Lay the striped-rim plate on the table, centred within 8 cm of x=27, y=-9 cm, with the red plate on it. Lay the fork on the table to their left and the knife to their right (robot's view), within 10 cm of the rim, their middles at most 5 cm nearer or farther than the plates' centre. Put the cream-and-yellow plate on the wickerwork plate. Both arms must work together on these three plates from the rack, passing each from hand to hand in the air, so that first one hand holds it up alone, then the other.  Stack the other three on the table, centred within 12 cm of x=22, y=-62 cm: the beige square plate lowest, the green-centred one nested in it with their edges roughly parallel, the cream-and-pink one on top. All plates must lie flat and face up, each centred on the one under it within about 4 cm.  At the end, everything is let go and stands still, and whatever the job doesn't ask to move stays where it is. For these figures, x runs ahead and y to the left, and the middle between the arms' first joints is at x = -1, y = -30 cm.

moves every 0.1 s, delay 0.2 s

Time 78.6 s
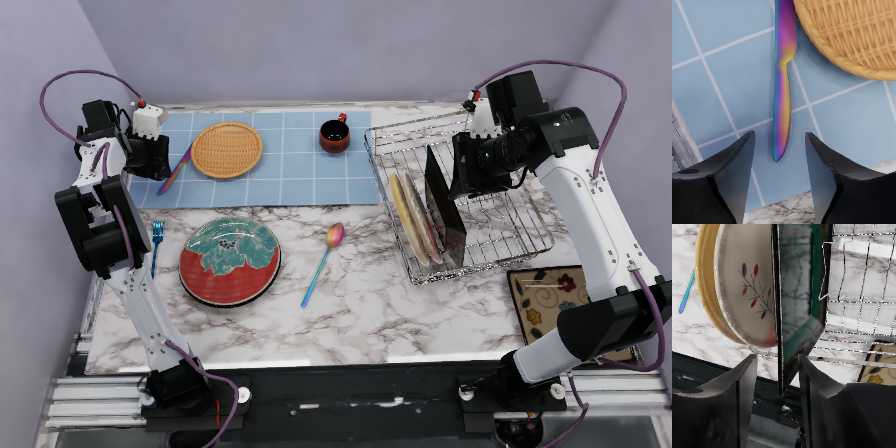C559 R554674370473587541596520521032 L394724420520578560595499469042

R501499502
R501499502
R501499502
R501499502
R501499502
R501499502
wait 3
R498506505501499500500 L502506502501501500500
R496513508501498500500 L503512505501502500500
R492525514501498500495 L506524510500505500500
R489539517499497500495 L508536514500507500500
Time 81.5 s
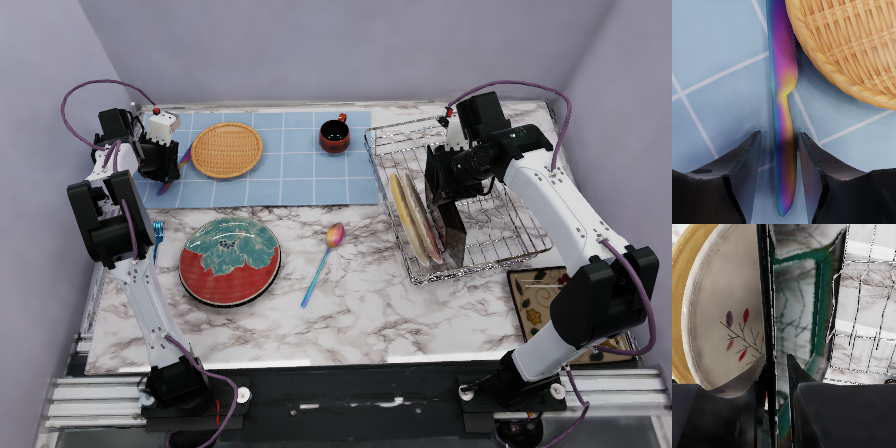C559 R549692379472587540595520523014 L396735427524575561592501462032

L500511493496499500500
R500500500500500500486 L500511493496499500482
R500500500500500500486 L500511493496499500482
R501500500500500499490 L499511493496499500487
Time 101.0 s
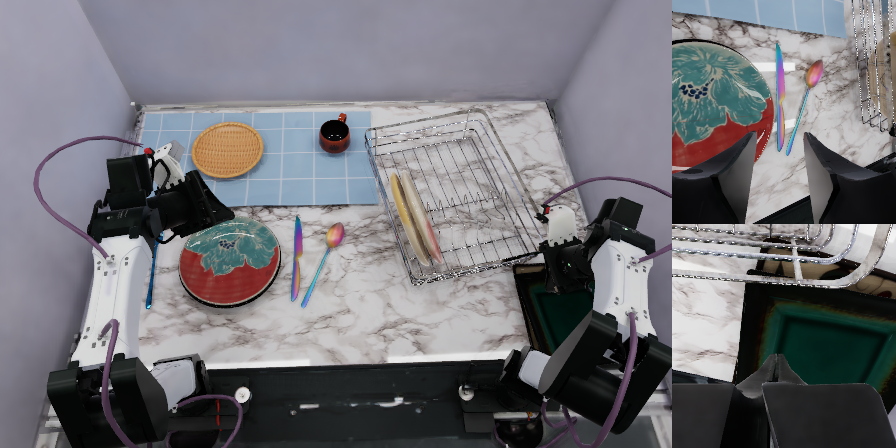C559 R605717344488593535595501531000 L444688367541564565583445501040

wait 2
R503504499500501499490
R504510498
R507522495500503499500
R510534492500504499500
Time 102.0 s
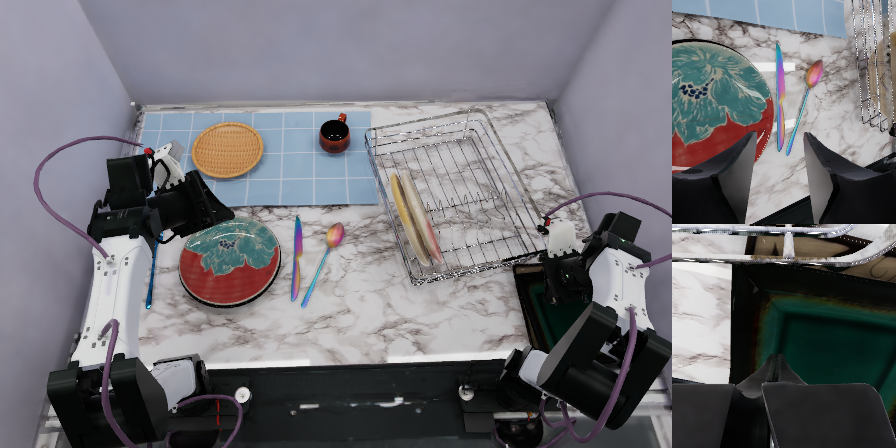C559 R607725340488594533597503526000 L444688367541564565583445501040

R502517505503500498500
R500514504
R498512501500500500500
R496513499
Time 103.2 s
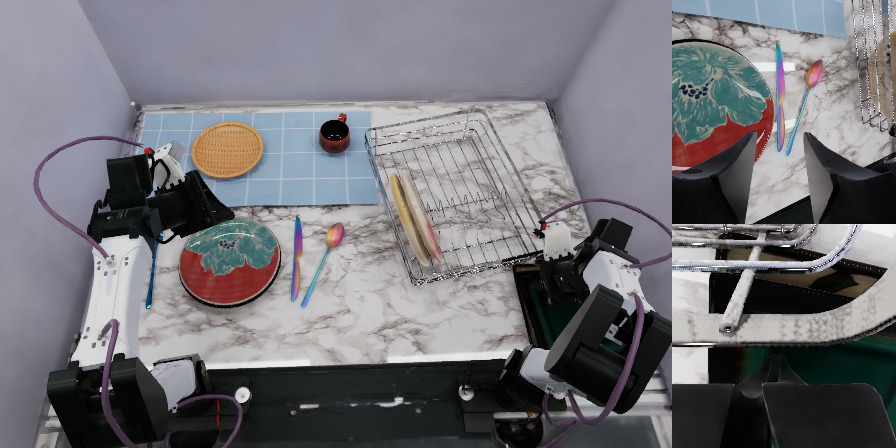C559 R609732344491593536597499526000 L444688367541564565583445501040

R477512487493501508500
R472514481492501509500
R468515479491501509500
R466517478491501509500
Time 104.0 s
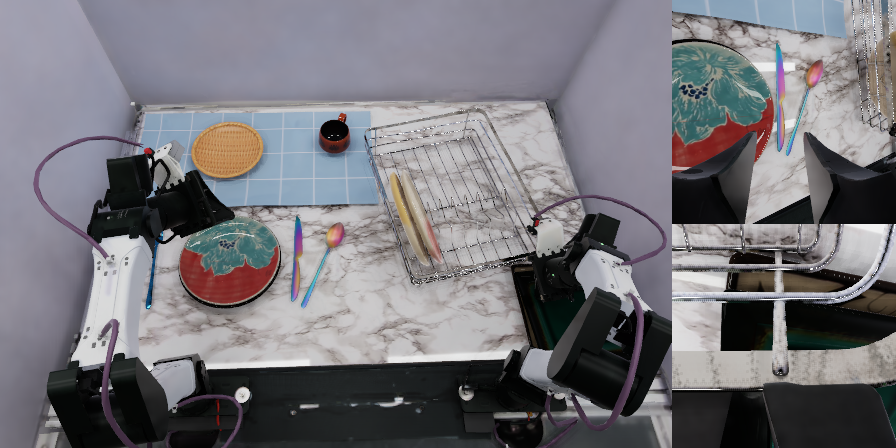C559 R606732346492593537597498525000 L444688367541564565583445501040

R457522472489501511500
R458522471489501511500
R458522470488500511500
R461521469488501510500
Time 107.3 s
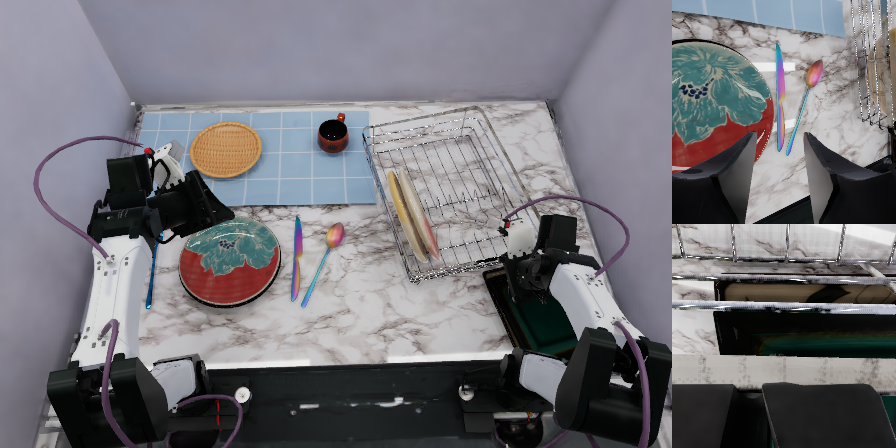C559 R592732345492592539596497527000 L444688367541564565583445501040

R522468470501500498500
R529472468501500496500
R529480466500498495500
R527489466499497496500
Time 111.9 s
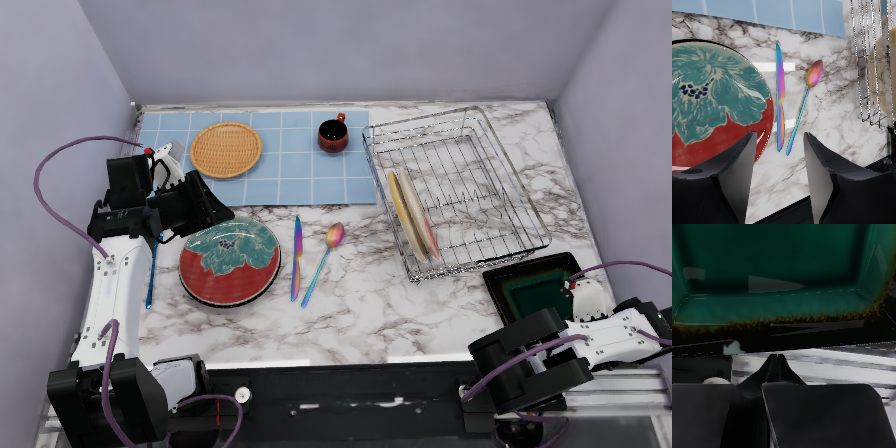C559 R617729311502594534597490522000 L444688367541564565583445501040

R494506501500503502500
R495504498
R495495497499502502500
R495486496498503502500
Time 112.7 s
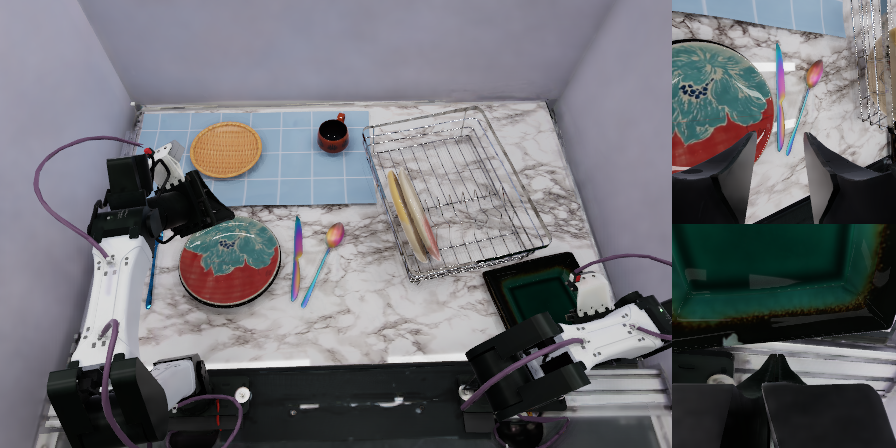C559 R618724313505594535598489517000 L444688367541564565583445501040

R486493502491530508500
R487497502490533508500
R489500503491535506500
R490502504491536506500
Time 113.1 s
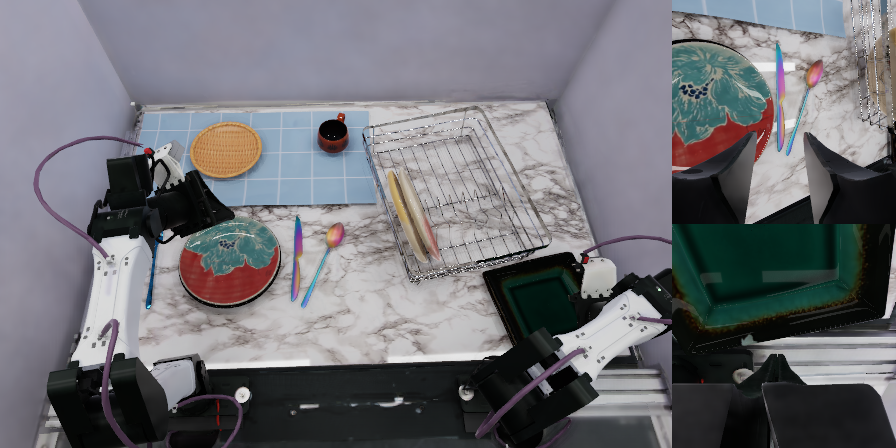C559 R615718316506595530600494502000 L444688367541564565583445501040

R491504505491536504500
R493503508491536503500
R493504510492535501500
R494504512492535500500
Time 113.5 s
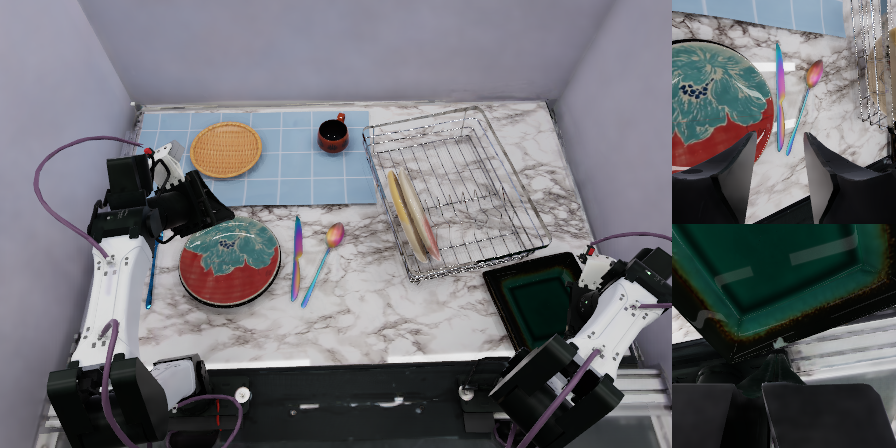C559 R610719318504598520597501475000 L444688367541564565583445501040

R493505513493535499500
R495505513493533499500
R498503511495528497500
R499503509496524497500
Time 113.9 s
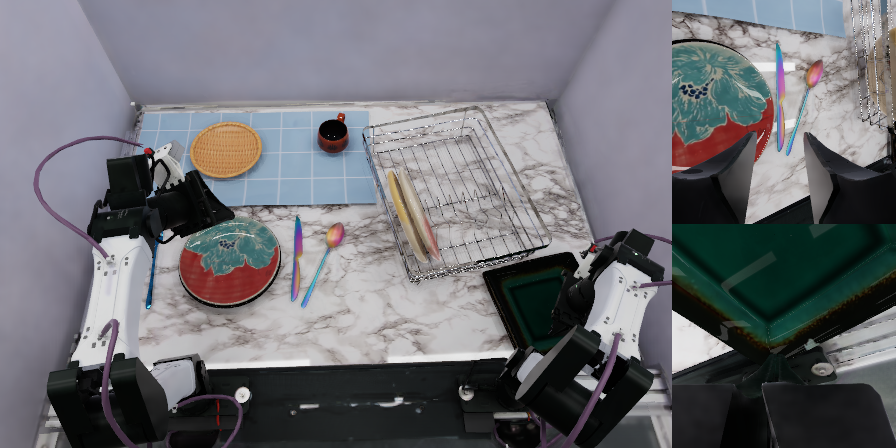C559 R605720322502599510586503450000 L444688367541564565583445501040

R500503507497520496500
R500503507497518496500
R500503507496516497500
R502502506497513496500
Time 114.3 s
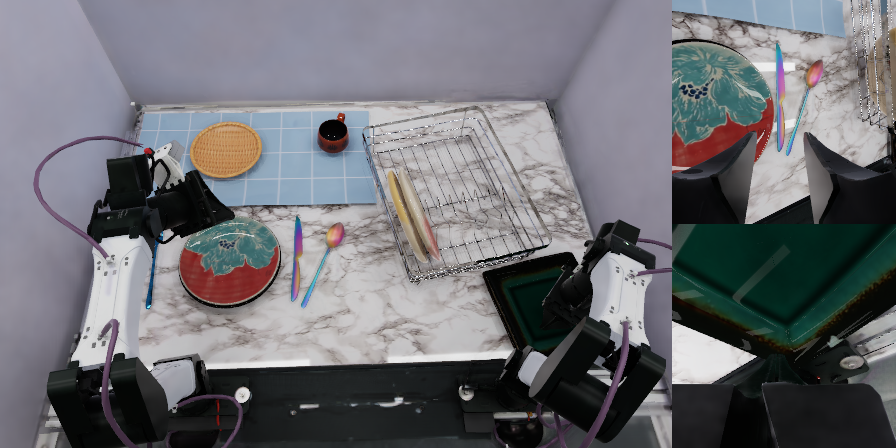C559 R602721324503600505575501433000 L444688367541564565583445501040

R502502505497512496500
R502502504497512496500
R503502503497509496500
R505502502498507496500
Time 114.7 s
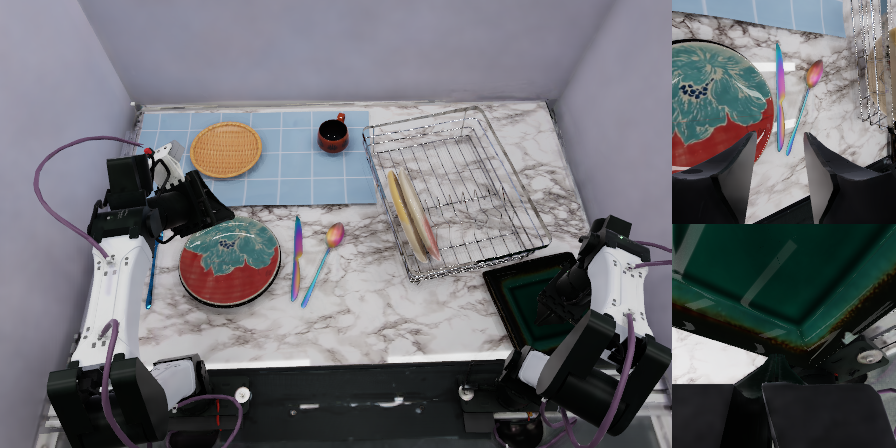C559 R601722326503600503567500426000 L444688367541564565583445501040

R506501500498504496500
R506501500499503496500
R506501500499502496500
R506501500499502496500
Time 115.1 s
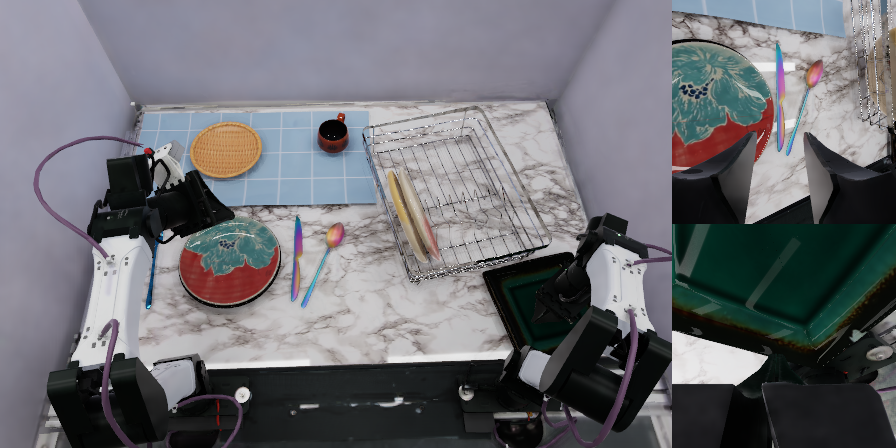C559 R600722327502600501563500422000 L444688367541564565583445501040

R506501499499501496500
R504501499499501497500
R503501499
hold
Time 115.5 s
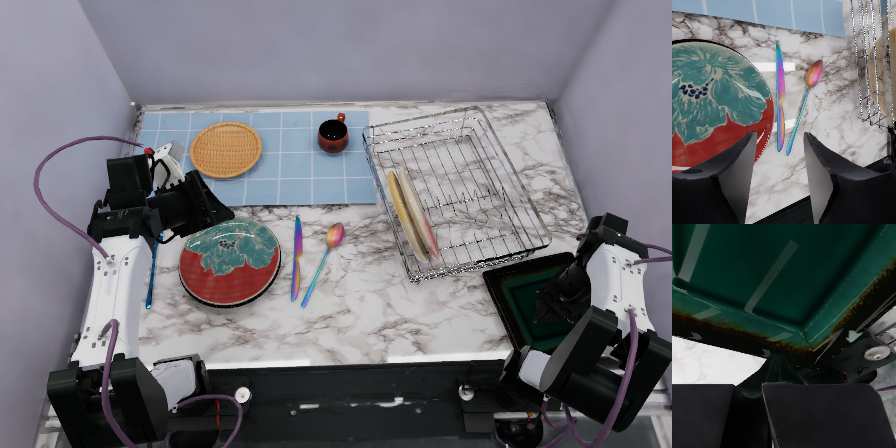C559 R601722327505600501562497421000 L444688367541564565583445501040

hold
hold
hold
R499504499
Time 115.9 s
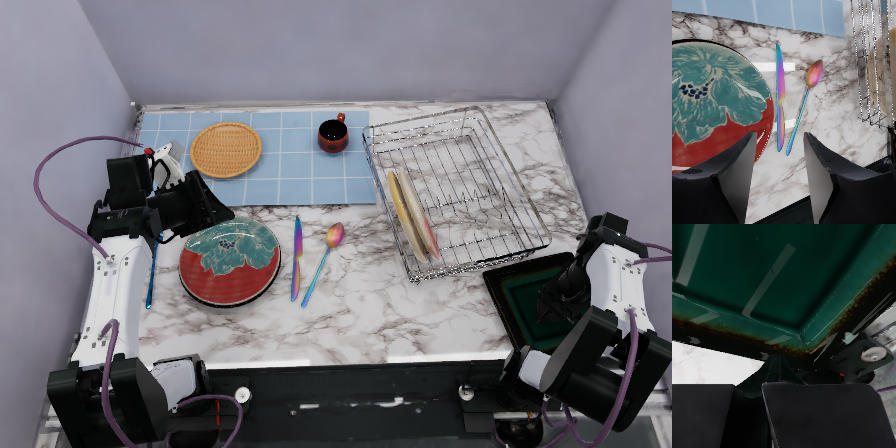C559 R602722327507600500561496421000 L444688367541564565583445501040

R499509499
R498519498
R497529495
R496531493
R498528495
R500519499
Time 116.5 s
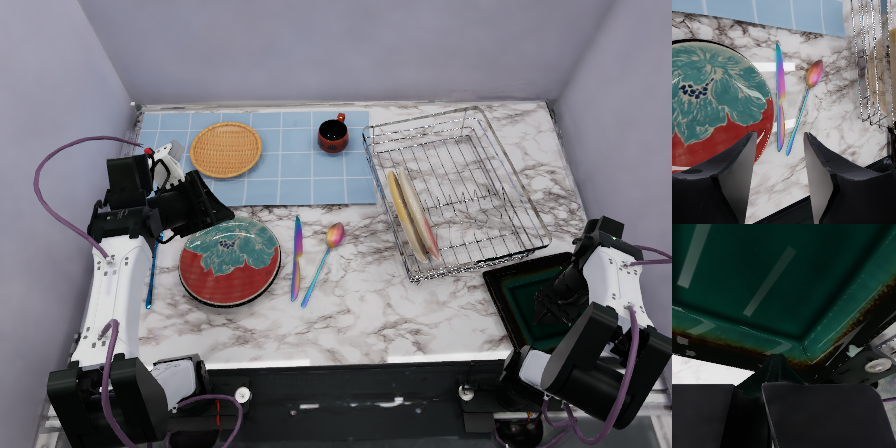C559 R602727327507600500561496421000 L444688367541564565583445501040

R500514500
R500511499
R498510497
R497510495
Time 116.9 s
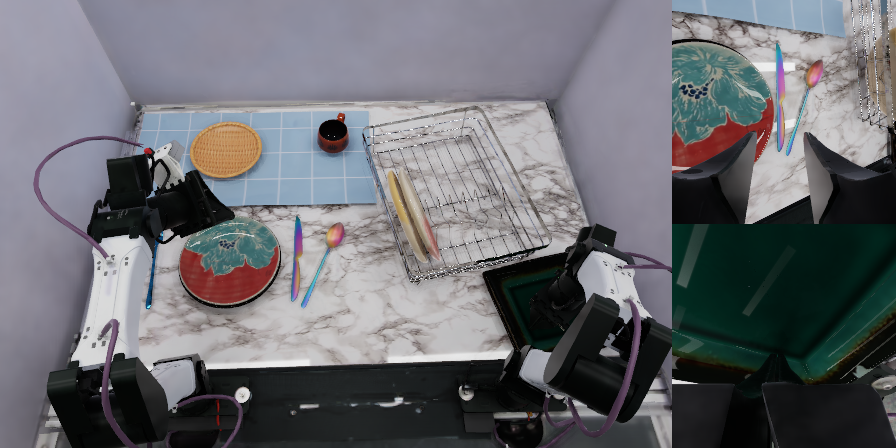C559 R602732327507600501561496421000 L444688367541564565583445501040

R497510494
R495510492498499502500
R493511491497499503500
R488512488496499505500
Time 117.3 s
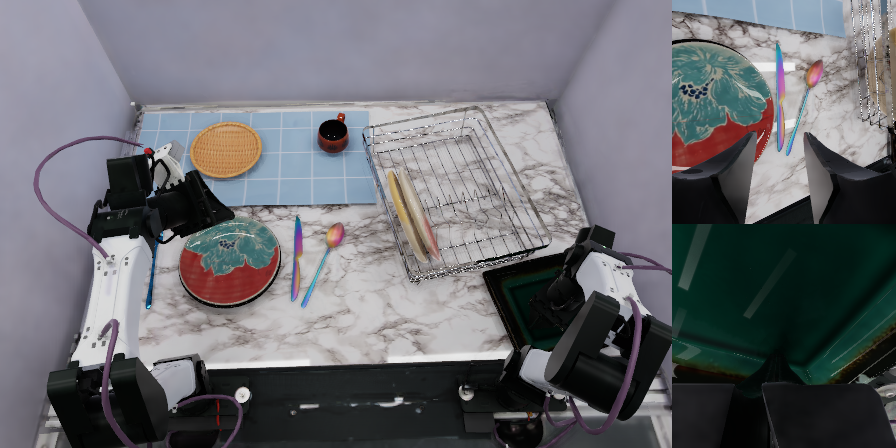C559 R602733327507600502561497421000 L444688367541564565583445501040

R484512484495499506500
R480512482495499507500
R476512480494500508500
R476512480494500508500
R475512480494500508500
R472511478494501509500
R471510478493501509500
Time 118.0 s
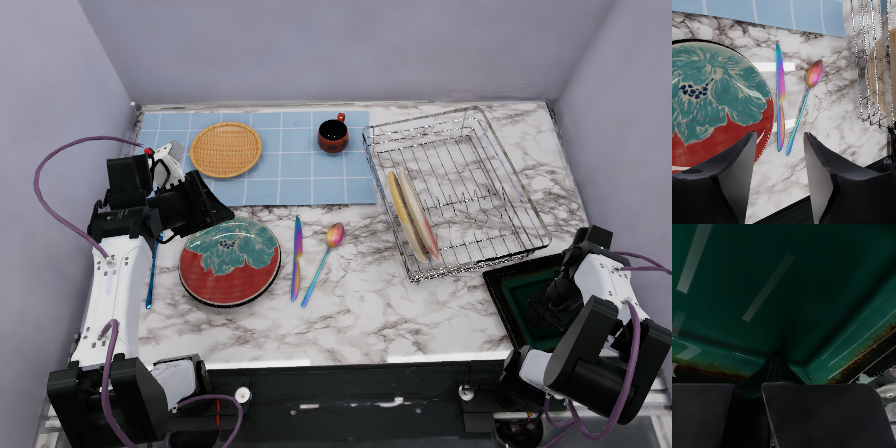C559 R602733328509600502562496421000 L444688367541564565583445501040

R470510477493501510500
R469511476492501511500
R470511475492501511500
R470511475492501511500
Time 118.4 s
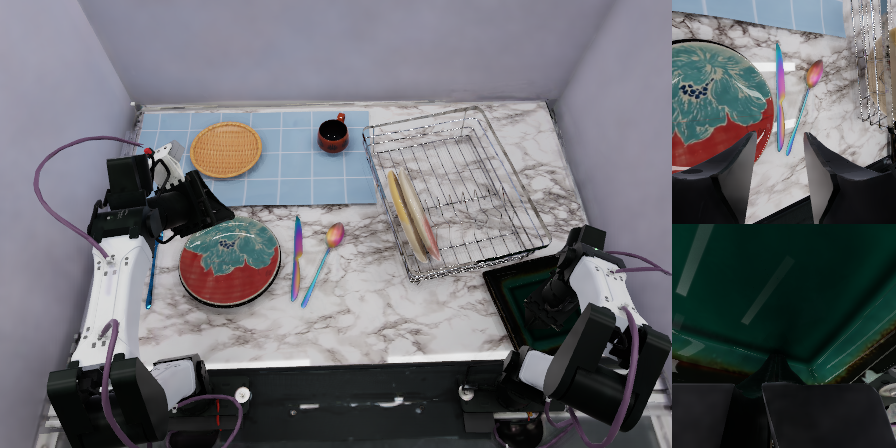C559 R600733327511599503562496422000 L444688367541564565583445501040

R470512474492501512500
R470512474492501513500
R471512474491501513500
R471512474491501513500
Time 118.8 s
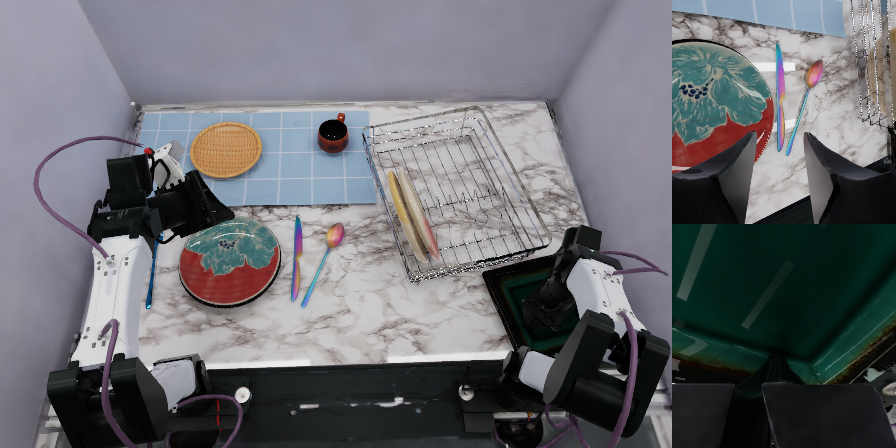C559 R600733327513599504562496421000 L444688367541564565583445501040

R471512474491501514500
R500500500500500500500
hold
R500499500
hold
R498500499
R498500499
R498499499
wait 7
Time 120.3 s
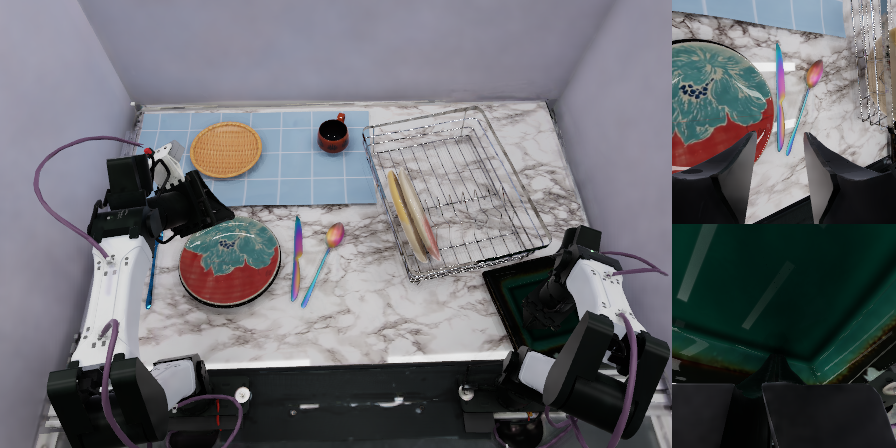C559 R600733327513599504561495421000 L444688367541564565583445501040

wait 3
R500502500
R500504500
R500505499
R499507498
R498509497499500501500
R496511496
R495512496498500502500
R493514494498500503500
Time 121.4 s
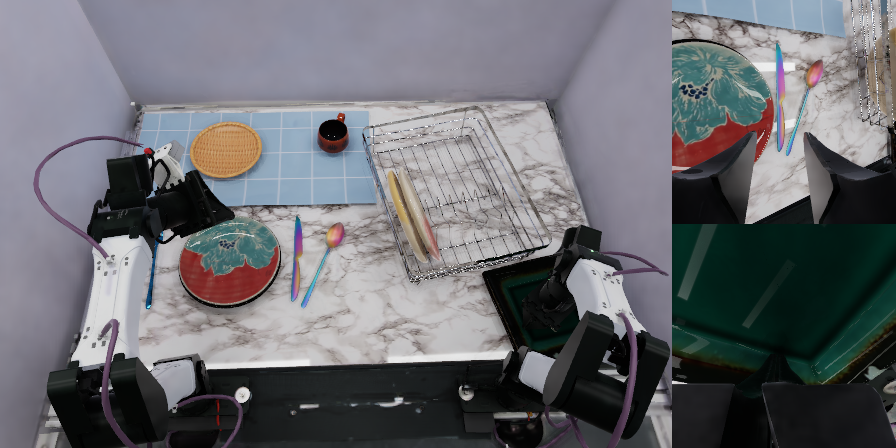C559 R600733327512599504561496421000 L444688367541564565583445501040

R491515492497500505500
R488515491497501505500
R485515491498501506500
R483515491498501506500
R480515491498501507500
R478515490497501507500
R475514490498501508500
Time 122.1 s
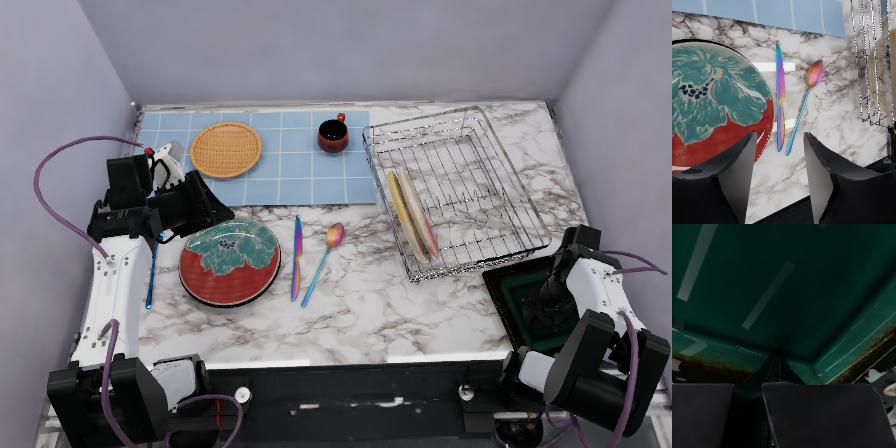C559 R600733328513599504562495421000 L444688367541564565583445501040

R475514490498502509500
R474514489497503510500
R475515488497503511500
R476515487497503511500
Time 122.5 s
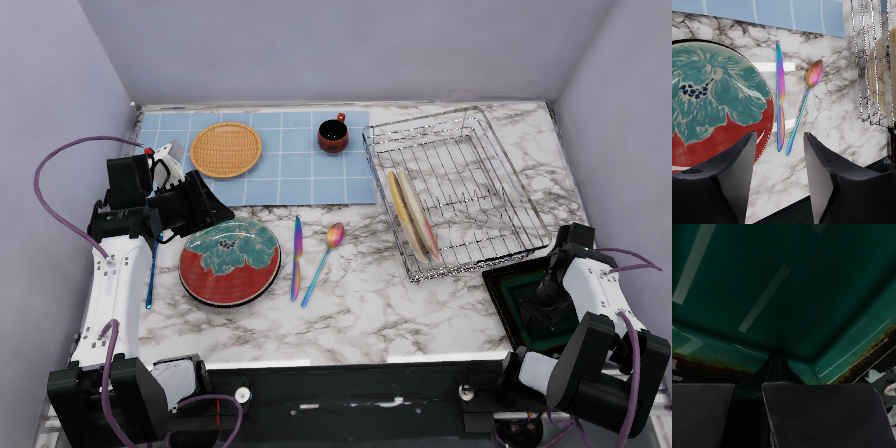C559 R599733328515599505563494422000 L444688367541564565583445501040

R477514488497502511500
R477514488497502511500
R500500500500500500500
hold
R500499500
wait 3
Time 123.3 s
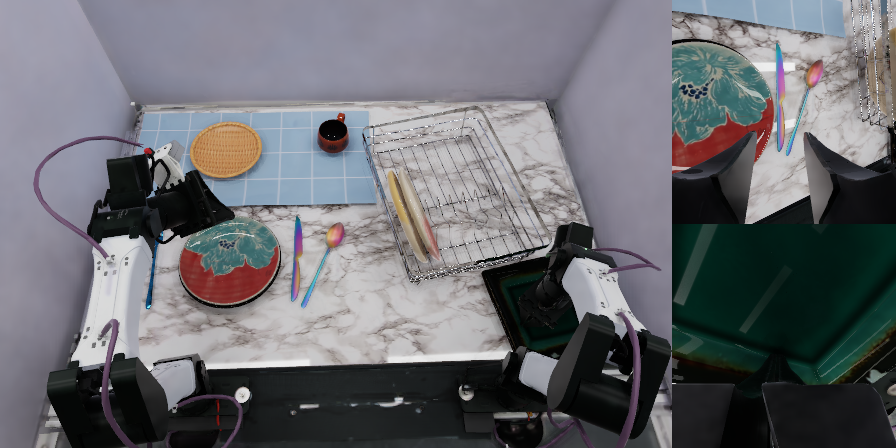C559 R599733329515599505562494422000 L444688367541564565583445501040

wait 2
R500500499
R500502499
R500504499
R500505498
R499507498499500500500
R499509497
R498511496498500501500
R497512494498500502500
R494513493497500503500
R492513492497500504500
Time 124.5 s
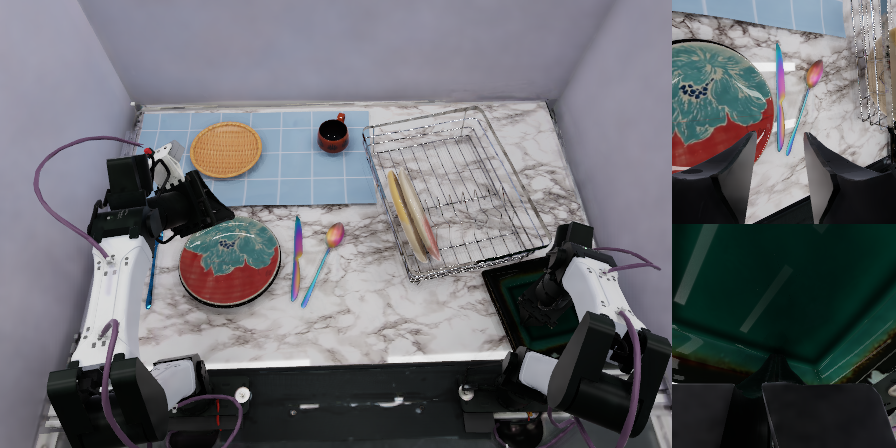C559 R599733329515599505562495422000 L444688367541564565583445501040

R490513491497500505500
R487513491497500505500
R484514490497500506500
R481515489497501506500
R478514489497501507500
R475514489497502508500
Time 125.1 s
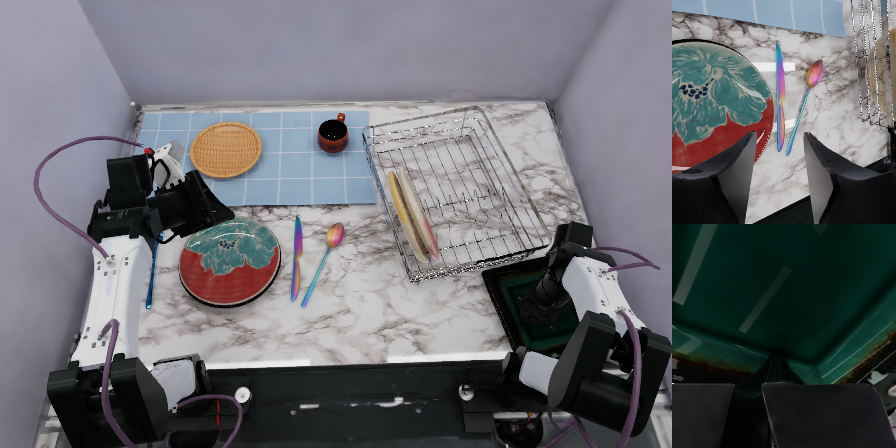C559 R599733329515599505563494422000 L444688367541564565583445501040

R474514488497502509500
R472515487497503510500
R470515487497503511500
R472514487497503511500
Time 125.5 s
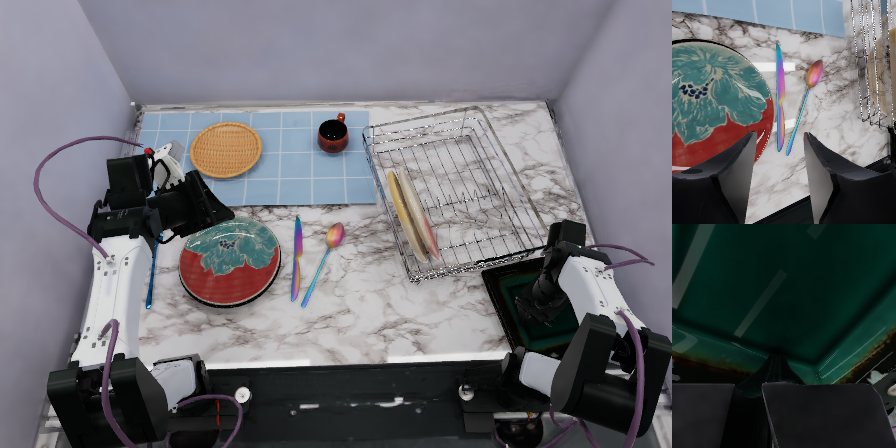C559 R598733330518598505564492423000 L444688367541564565583445501040

R472514486497503511500
R473514485496503511500
R475514484496503511500
R476513484495502511500
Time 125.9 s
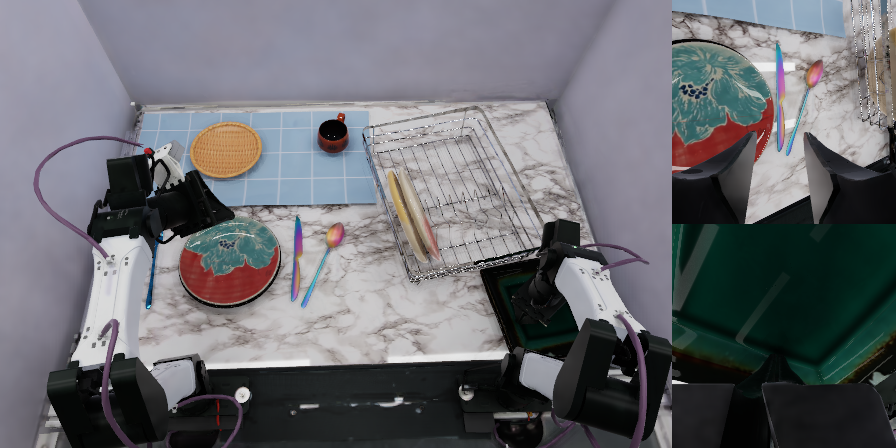C559 R597732330518598507563493423000 L444688367541564565583445501040

R478513483495502511500
R478513483495502511500
R500500500500500500500
hold
R500499500
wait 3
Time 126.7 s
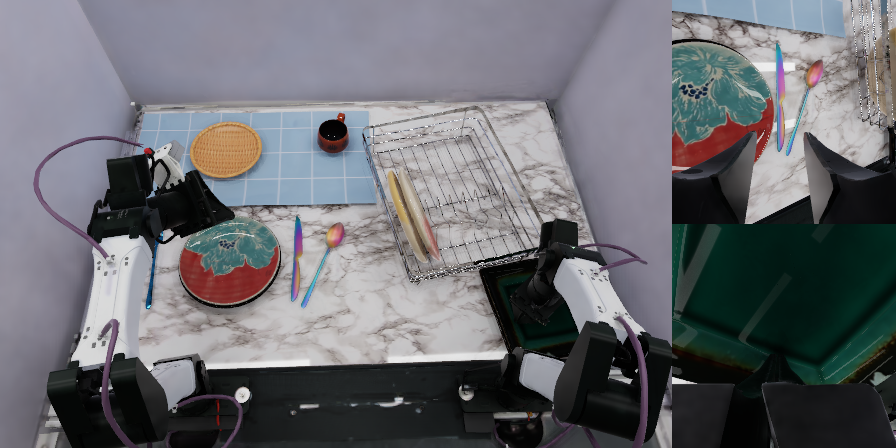C559 R596732331518598507563494423000 L444688367541564565583445501040

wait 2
R500497500
R500493500
R499482502500501500500
R499472503500502501500
R491460510500507503514
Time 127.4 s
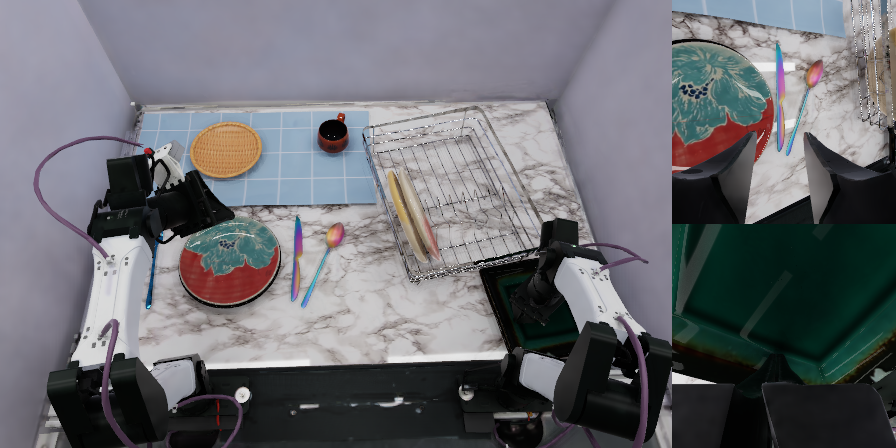C559 R595732330517598507563494423000 L444688367541564565583445501040

R483454514500512505510
R471455519498517507516
R464460521495521509506
R463470520493523509513
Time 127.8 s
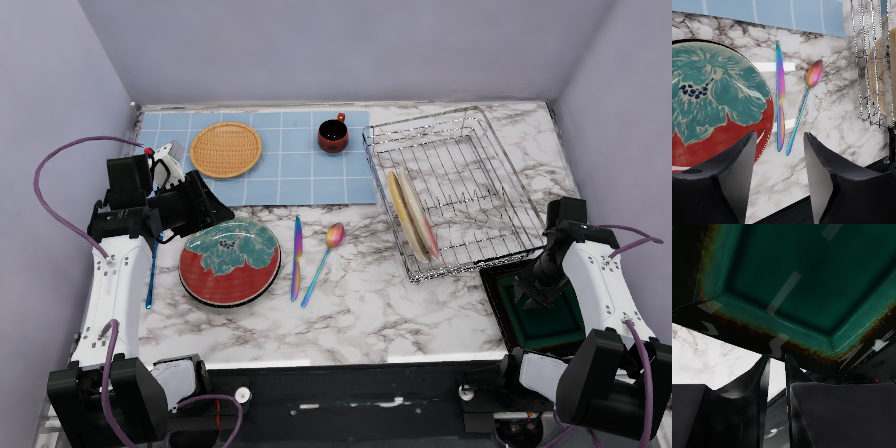C559 R593718337515598510560499420012 L444688367541564565583445501040

R464476519494524509509
R470482515495522507506
R472490515495522507500
R475496515495521506500
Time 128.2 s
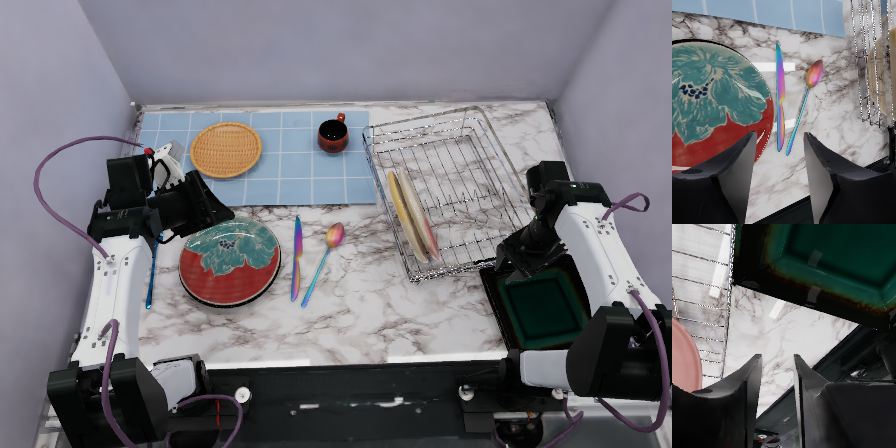C559 R583708345509599506549501413025 L444688367541564565583445501040

R480500512495518505500
R486507508497515504500
R491512505498511503500
R494515503498509502500
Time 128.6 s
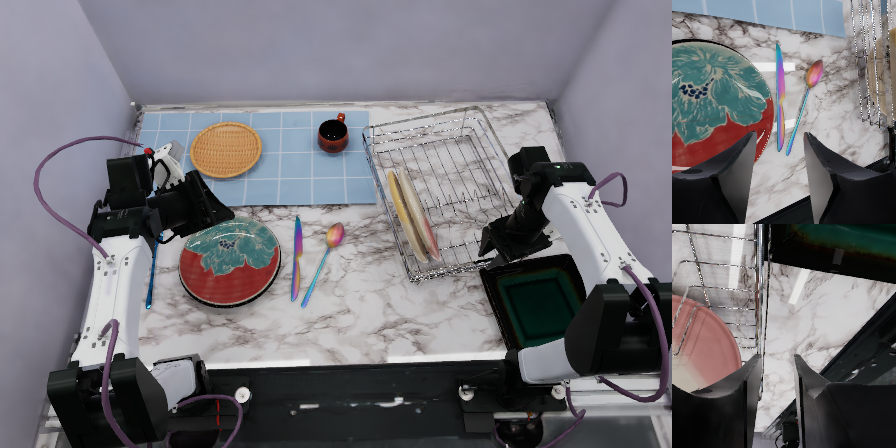C559 R574706351502600501533500406025 L444688367541564565583445501040

R496516502498506501500
R497518500498504500500
R499517499499503500500
R500518498
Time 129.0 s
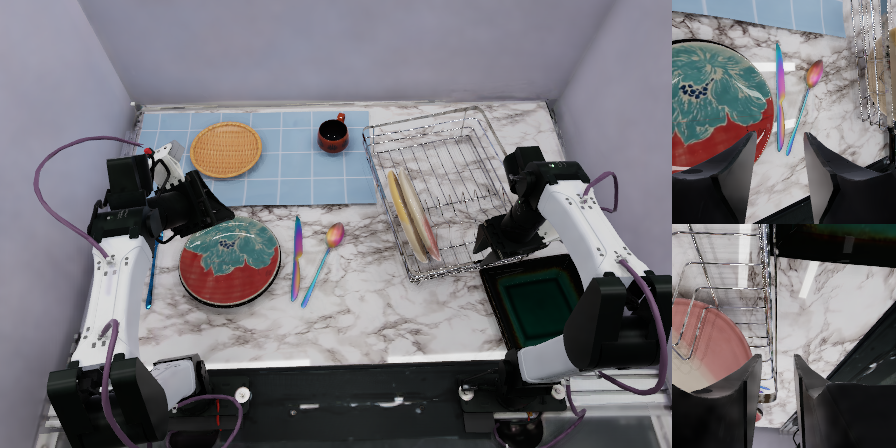C559 R572708353500600500526500403025 L444688367541564565583445501040

R500518498
R500515498
R500514498
R501513498
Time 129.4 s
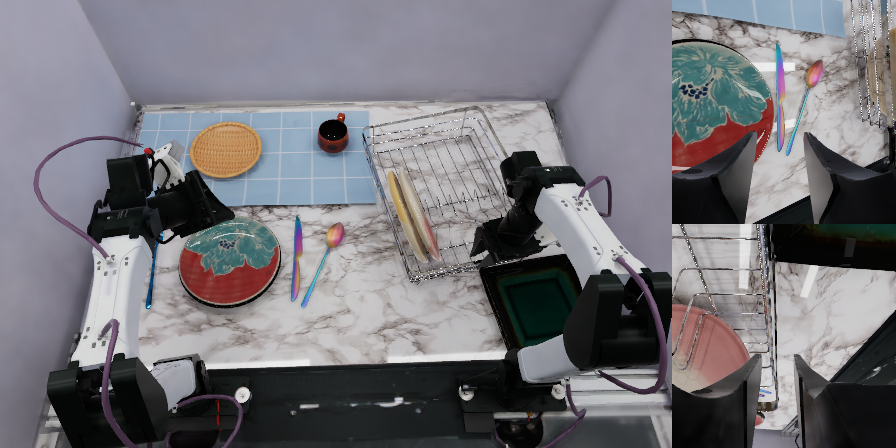C559 R572711353500600500525500403025 L444688367541564565583445501040

R501512497
R501510497
R501509497
R501509496
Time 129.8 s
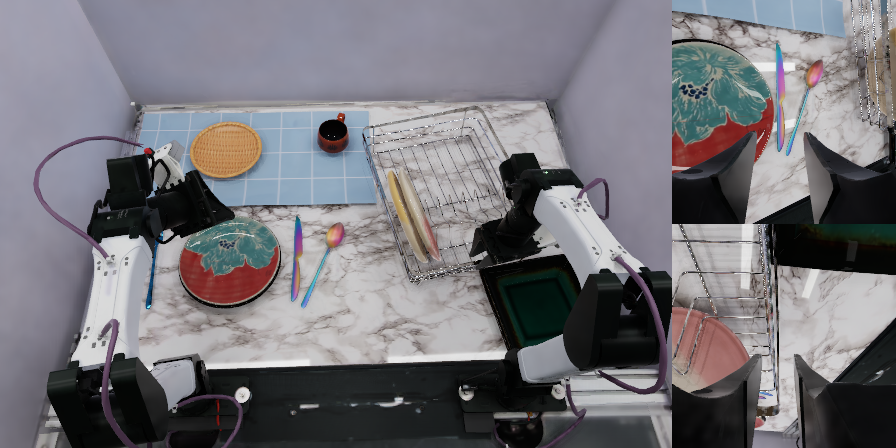C559 R572712353500600501525501403025 L444688367541564565583445501040

R501508496
R500505498
R500502500
hold
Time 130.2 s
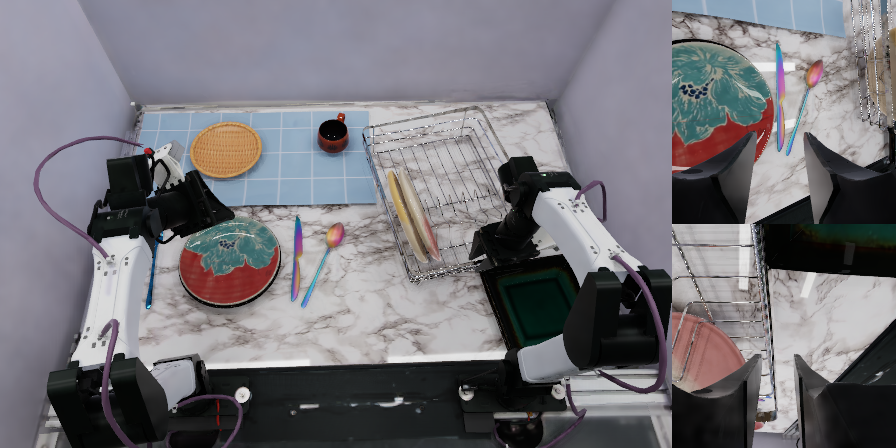C559 R572714352500600500524500403025 L444688367541564565583445501040

hold
hold
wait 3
R501500500499500499487
R500500501499500499487
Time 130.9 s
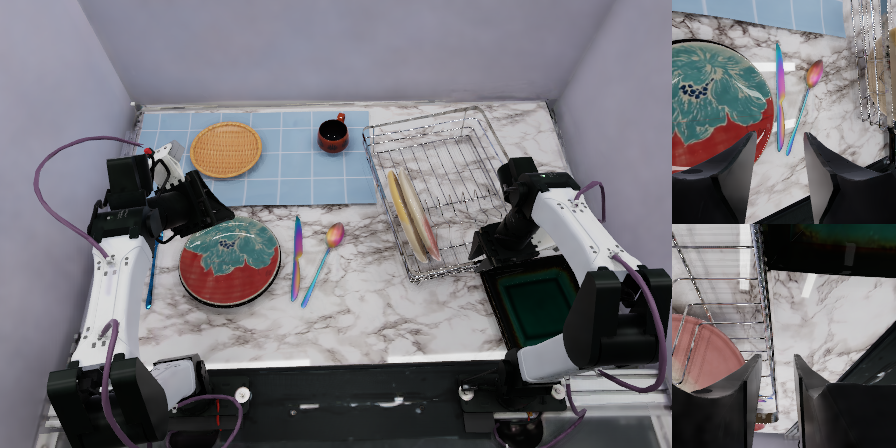C559 R572714352500600500523500403025 L444688367541564565583445501040

R500500501499500499479
R500499502500500499487
R501497501501500499494
R502497500
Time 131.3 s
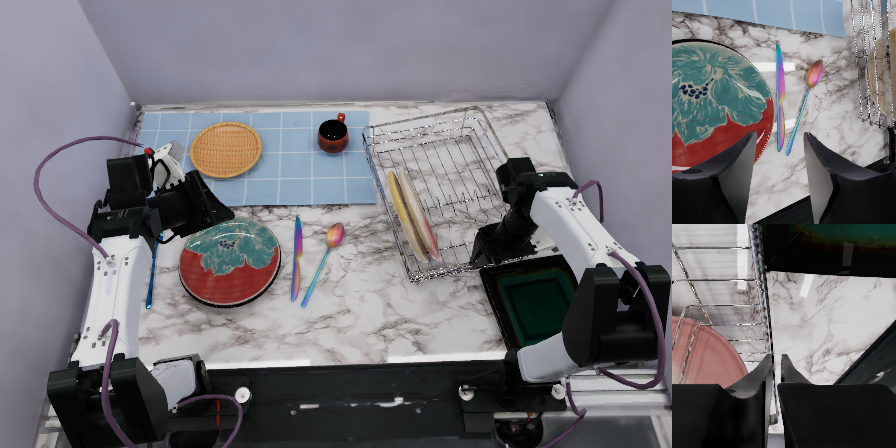C559 R572715352500600499523499403005 L444688367541564565583445501040

R502497496499498499500
R503498493498498499500
R504498490497498499498
R504498486495498498498
R504498484495498498498
R504498481494497498498
R505498481493498498498
R505498480493497498498
R505498479493497498498
R505498479493497498498
R504498480493497498498
R504498481494497498498
R504498484495498498498
R503498487496498498498
R503498488497498499498
R503497491498498499498
R503497494499498499498
R502497494
R502497496500498499498
R502497497
R502497497
R502497497
R502497497
R502497497
R502497497
R502497497
R502497497
R502497497
R501497497
R501497497
R501497497
R502497497
R502498497
R501498498
R499499498
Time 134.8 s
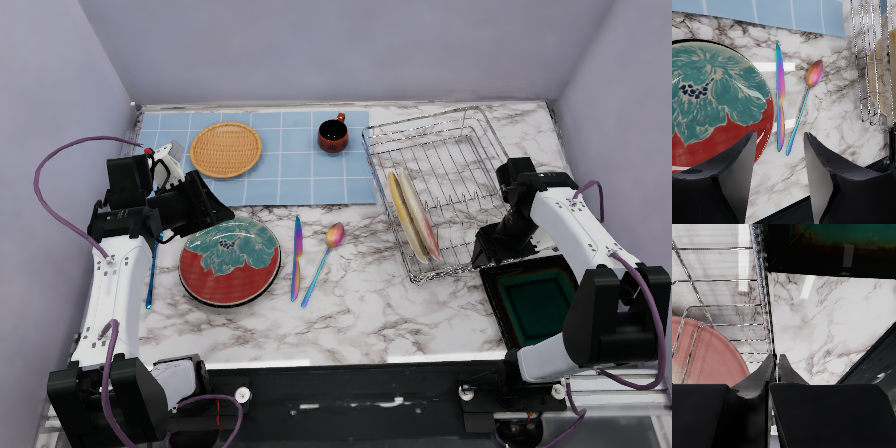C559 R572715352501600499523499403003 L444688367541564565583445501040

R498499499
R498499499
R498499498
R498500496
R499500493497500501498
R499501490496501501498
R499501486494501501498
R499502483493501501498
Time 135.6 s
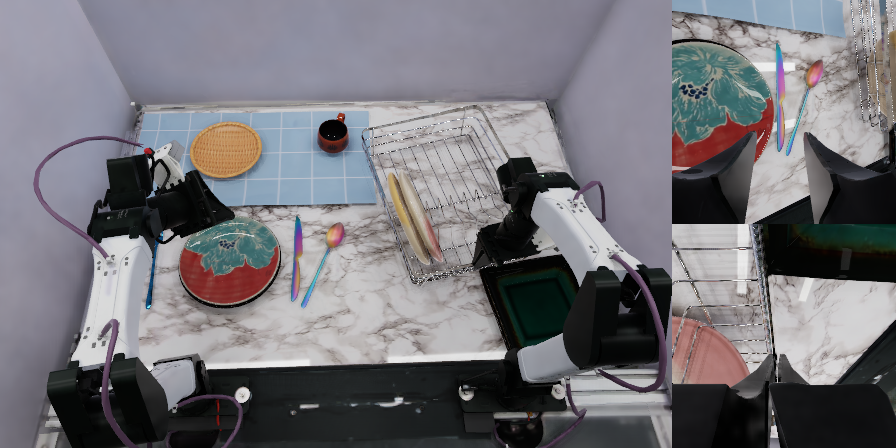C559 R573714352502600499524499403003 L444688367541564565583445501040

R499502480492501501498
R499502478491501500498
R499502477490501500498
R499502476490501500498
R500503476490501501498
R500503475489501501498
R500503475489501501498
R499503475489501501498
R498503477490501501498
R498502480491501501498
R497502484493502501498
R497502487494502502498
R497502489495502502498
R497502492497503502498
R496502495498502502498
R496502497499503502498
R496502498499503502498
R496502500500503503498
R496502500500503503498
R496502500500503503498
R495502500500503503498
R495502500500503503498
R496502500500503502498
R496502500500503502498
R496502500500503502498
R497502500500502502498
R497502500499502502498
R497502500499502502498
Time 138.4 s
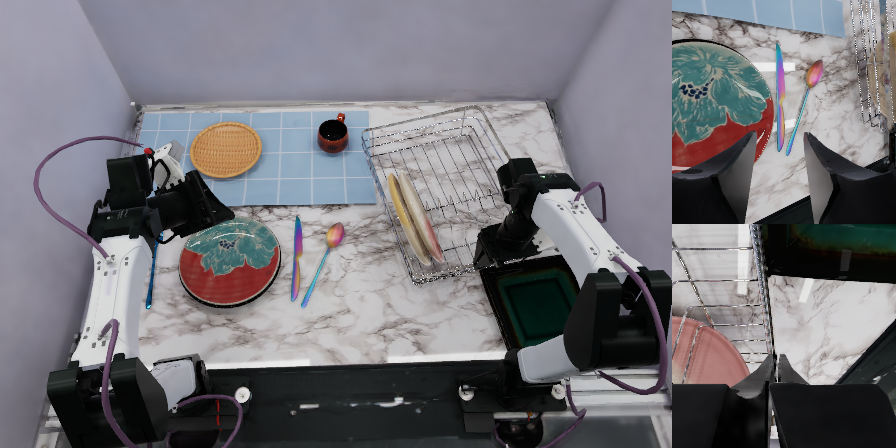C559 R573714352502600500524499403003 L444688367541564565583445501040

R497502500
R497502500
R498502500
R499503500
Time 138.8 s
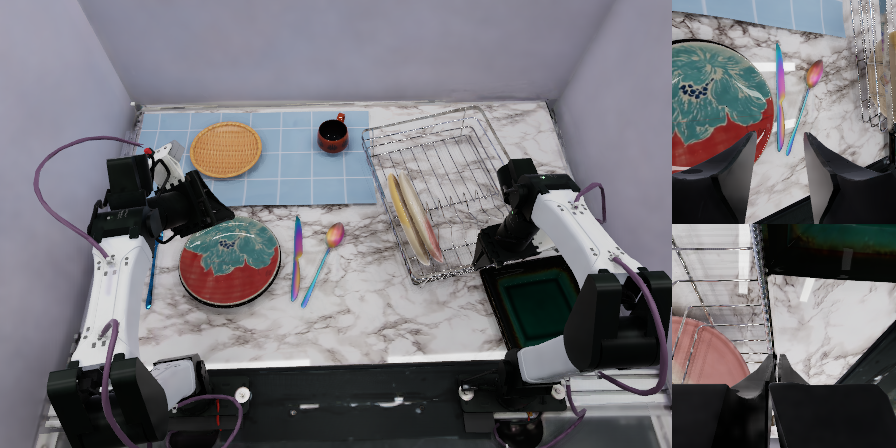C559 R573714352502600500524500403003 L444688367541564565583445501040

R501504500
R502504498498500500498
R503504496
R504504492496499499498
